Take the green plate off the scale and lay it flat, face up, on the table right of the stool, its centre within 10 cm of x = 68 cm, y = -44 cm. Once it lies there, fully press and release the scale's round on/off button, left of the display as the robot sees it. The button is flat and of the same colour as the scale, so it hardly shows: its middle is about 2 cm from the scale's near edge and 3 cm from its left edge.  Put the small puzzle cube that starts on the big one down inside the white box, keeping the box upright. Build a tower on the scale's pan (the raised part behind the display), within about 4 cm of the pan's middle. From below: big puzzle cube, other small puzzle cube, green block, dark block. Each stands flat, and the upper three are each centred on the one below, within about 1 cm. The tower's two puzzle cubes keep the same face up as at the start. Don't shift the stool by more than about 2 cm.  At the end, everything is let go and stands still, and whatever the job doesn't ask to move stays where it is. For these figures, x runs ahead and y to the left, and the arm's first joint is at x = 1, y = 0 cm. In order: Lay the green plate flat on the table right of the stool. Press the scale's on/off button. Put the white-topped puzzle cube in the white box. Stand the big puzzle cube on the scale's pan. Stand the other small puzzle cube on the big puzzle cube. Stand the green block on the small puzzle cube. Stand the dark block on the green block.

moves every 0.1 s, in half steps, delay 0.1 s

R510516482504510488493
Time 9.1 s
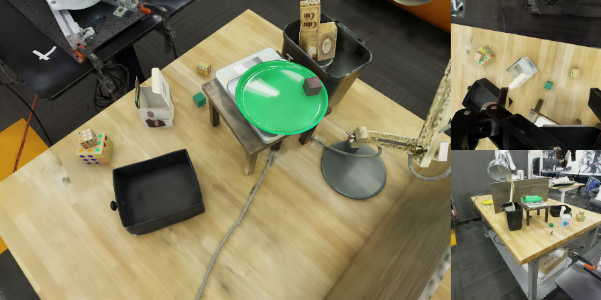C563 R467547389472595486555528579087e385467463

R518532466508518478493
R529560440514534460485
R537580420520546448490
R541592406521552440483
R543594402523556438490
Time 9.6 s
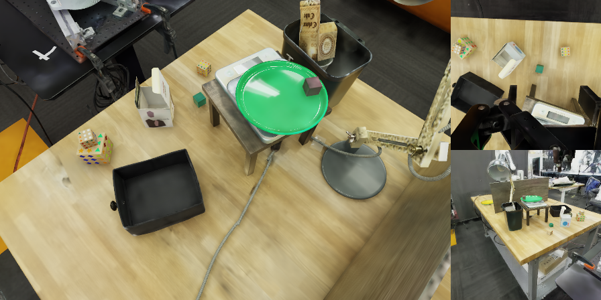C563 R473556379495600496572507569067e387467459

R545594402523556438482
R545592404521554438489
R545590402521552438482
R545590402521552438490
R547594396519552440482
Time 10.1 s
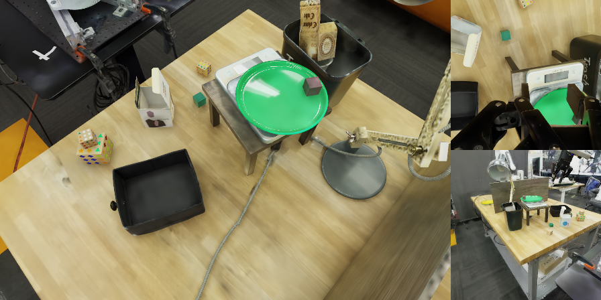C563 R483573361537593505585464537039e393467447

R551596394519550442489
R539574420512534460492
R547570422512534460490
R563564419512538454490
R565552431512538452494
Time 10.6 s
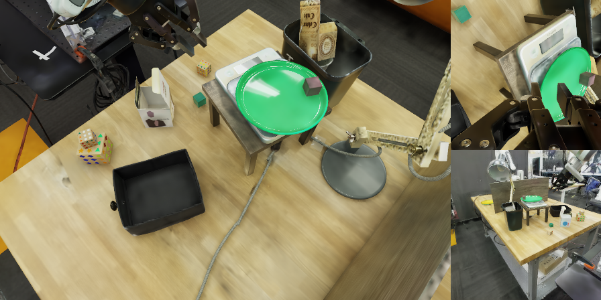C563 R491589347568573499573432505018e406471433

R557550441510534458500
R540530460508520472500
R526510470504510482500
R516492476500504488500
R510484480498502490500
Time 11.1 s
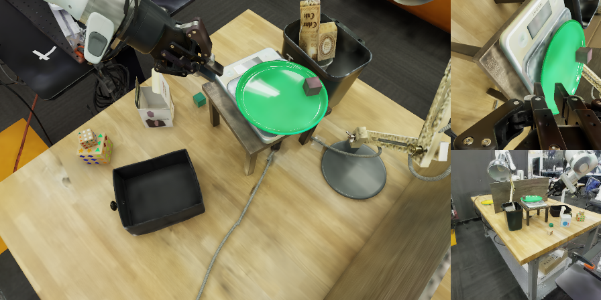C563 R497596343576564494564423494018e413474426

R508484484498500492500
R506488488498500494500
R504492490
R502496494
hold
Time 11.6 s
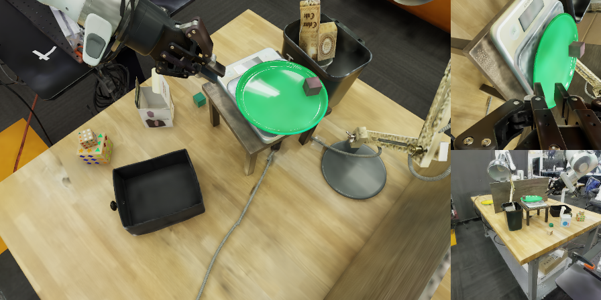C563 R497594341578562493562421495018e413474425

R502502500
R502504502
R502504502
hold
hold
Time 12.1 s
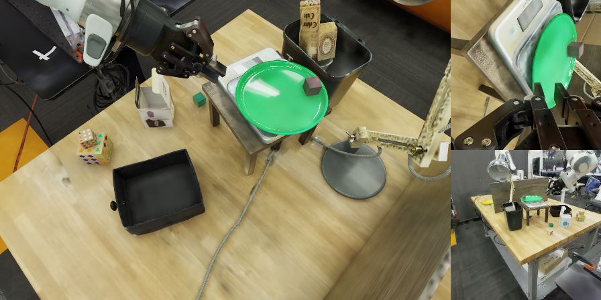C563 R498594341578562493561421495018e413475425

hold
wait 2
R512512498
R524522498
R534534498
R538540498
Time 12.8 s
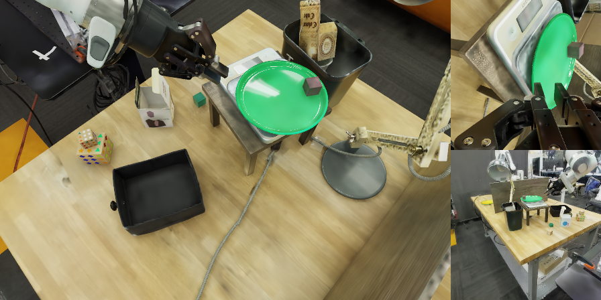C563 R500595341579561493561421495018e415476424

R538542496
R536538494
R532534494
R528530494
R520520496
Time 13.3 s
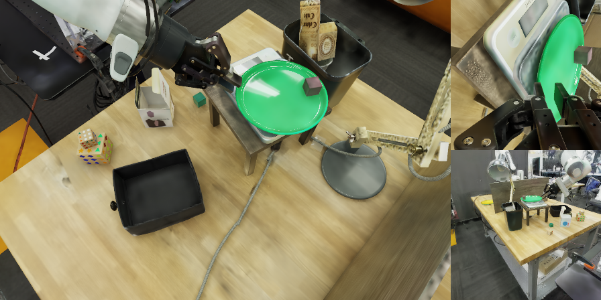C563 R506602341579560494560420494018e420479420

R512514496
R506508498
R502504500
hold
hold
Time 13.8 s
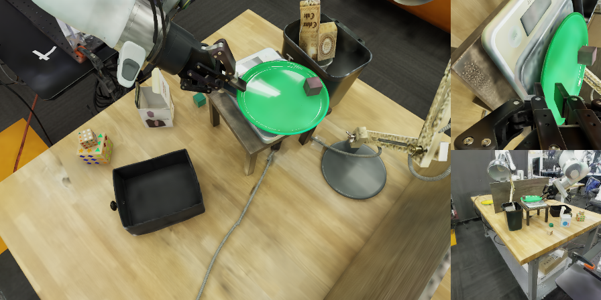C563 R507603340579561494560421494018e421480419

hold
hold
R500502500500502500491
R498504498500502500491
R496504496500500500484
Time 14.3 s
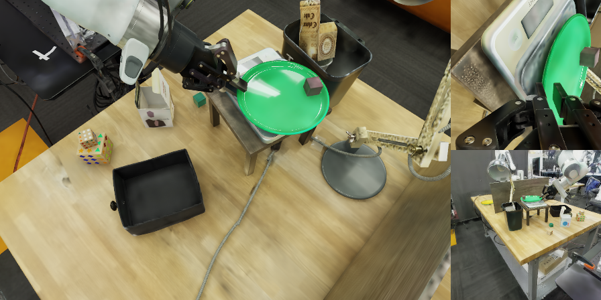C563 R508604340578562492561421494009e422480419

R496504498500500500491
R498504500500500500494
R498504500
R498504500
R498504500
R498504500
R498504500
R498504502
R498504502
R498504502
R498504502
R498504502
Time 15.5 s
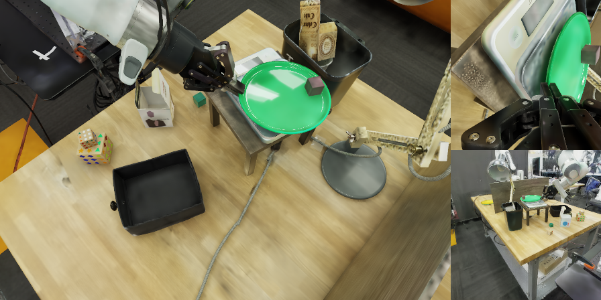C563 R507604340578561492561421494004e422480419

R498504502
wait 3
R496482498500498496496
R492462494500498492496
R480444482500500488496
R470426474500500486496
R448422452500502488496
R427424437500504492496
R411434423502508494496
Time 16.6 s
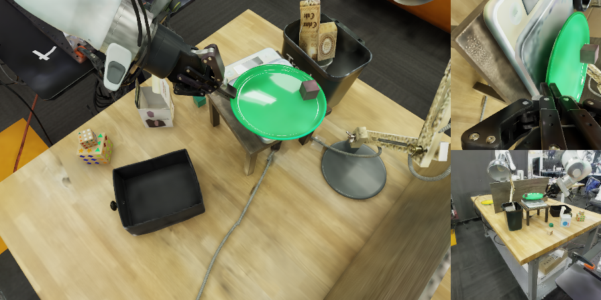C563 R500599332580559490559419495004e419480418

R405442417506510496496
R407448415506510498496
R411452411508510498496
R413454409508510498496
R415458405508510498496
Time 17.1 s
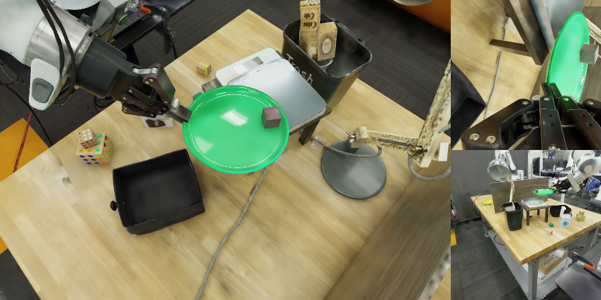C563 R478594314578560483559420490004e413479415

R415464403506510500496
R415468399506508500496
R415472399508508500496
R415472397508508500496
R413472395508510500496
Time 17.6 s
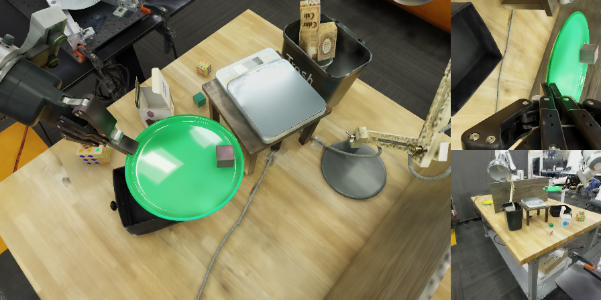C563 R461591298576561479560421486004e410482409

R413472395508510502496
R413474393508508500496
R413474393508506500496
R413480391508506500496
R411486391508508500496
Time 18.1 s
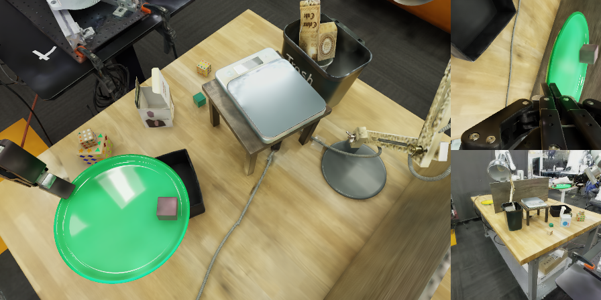C563 R441589278573563474561423482004e407489399

R411498391508510502496
R411506391508512502496
R435542413508514504496
R457574432508516504496
R484602458508512502496
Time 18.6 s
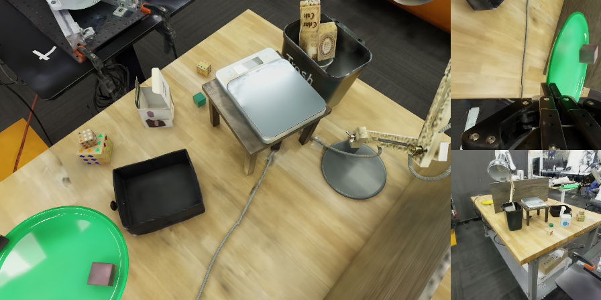C563 R426596265569566470562425476004e405498390

R502616468506510500496
R512620472502508496496
R512618470500506496496
R510612470498504494496
R508606468496504494496
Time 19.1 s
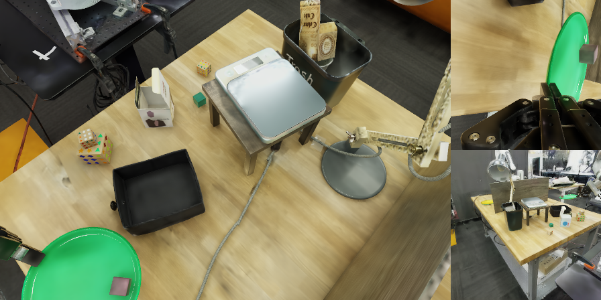C563 R426623265566569471563428471004e406511382

R508590466496504494496
R508574466496504496496
R508552466504504510496
R508536466510504524496
R510524466514504534496
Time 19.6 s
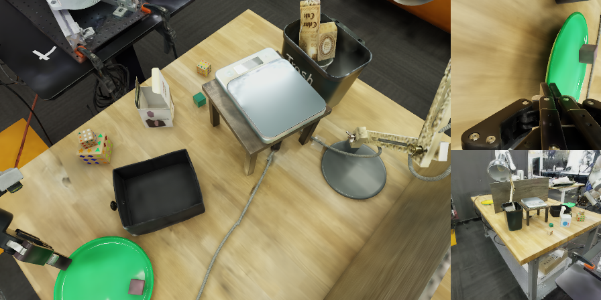C563 R425642264561574473568433470004e408523377

R512520472518504540496
R510524478520504544496
R508532484522504548495
R504528486516506536495
R502522486510506522495
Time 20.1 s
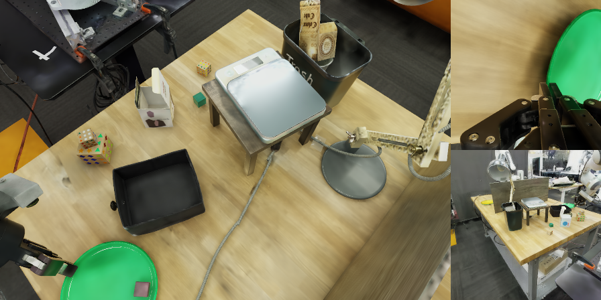C563 R427645262543588481581453465006e414527377

R498516488506506512494
R492508488504506506494
R490502488504506504494
R490498490504506504494
R492498490
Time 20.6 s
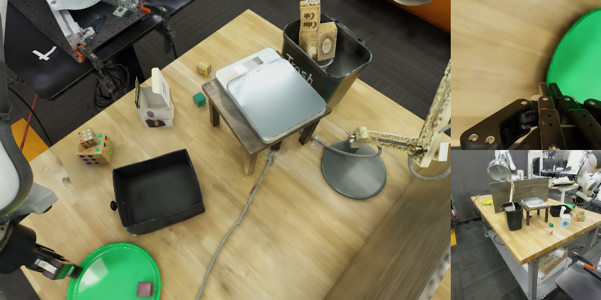C563 R427647262539591483583457463006e417530377

R494498492
R496498494
R500496496
R502496498
R506496498
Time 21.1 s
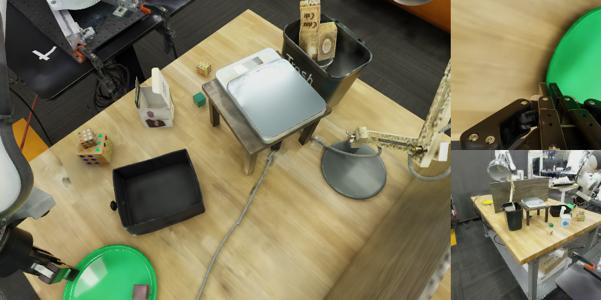C563 R426647261537591483582459461006e417531377

R508496500
R508496500
R508496500
R506496500
R504496502
hold
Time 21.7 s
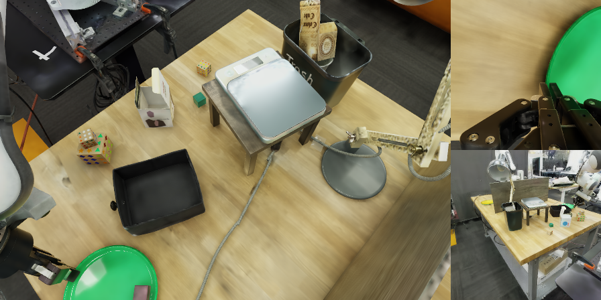C563 R427647261538591483582458461006e416531377

hold
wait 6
R500496502500498498514
R500496502500498498507
R500496502500498500506
hold
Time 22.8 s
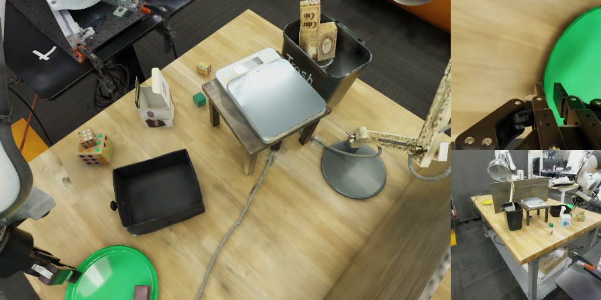C563 R427646260538591482582458461013e416531377

hold
hold
R500502504
R500502504
R488486510
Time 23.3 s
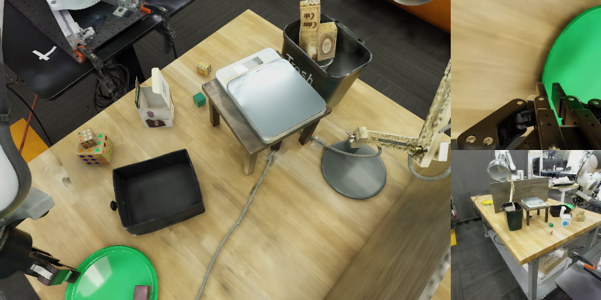C563 R427646260538591482582458461013e416530377

R476470516
R482434530500494500500
R492402544498488498500
R535388578496474498500
R573388609494462500500
